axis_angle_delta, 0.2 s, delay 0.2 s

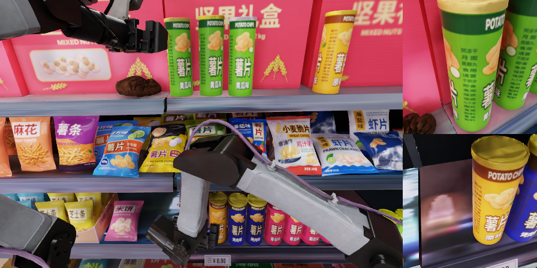R 308 35 -136, 90 -23 -37, -24 -97 0, 93. L 328 139 426, 85 -49 -21, -50 -87 0, 92. Camera -238 -4 427, 92 4 -40, 3 -100 -3

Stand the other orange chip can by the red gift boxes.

right position: 2.0 0.7 -1.9; rotation: -0.32 -0.68 -0.66 9.0; gripper: 9.3
left position: 0.0 0.0 0.0; rotation: -0.31 -0.79 -0.53 0.2; gripper: 9.3
